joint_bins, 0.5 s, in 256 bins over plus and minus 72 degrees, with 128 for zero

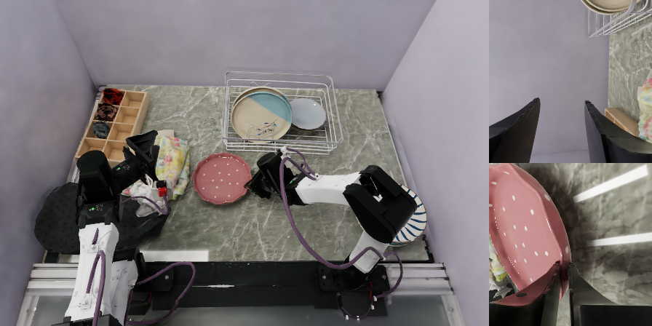R joints 44 100 45 6 9 71, 289 -15 36, 59 35 -73, -29 -75 -59, 10. L joints 10 40 30 -3 54 93, 282 240 277, 70 -70 -12, -17 0 -99, 50. Camera -187 50 964, 51 -4 -86, -1 -100 4

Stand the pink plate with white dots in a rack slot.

136 107 131 105 133 135 0 128 128 128 128 128 128 147
